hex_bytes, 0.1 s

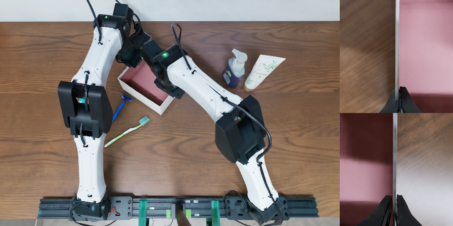R 20 713 332, 13 98 16, 81 -1 -58, 3. L -129 712 443, 12 98 16, 81 0 -59, 2. Camera 788, 0 95 32, 100 0 0

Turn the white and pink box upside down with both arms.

8037FE7FD800800800FFF8008008007FC7FD7ECFFF
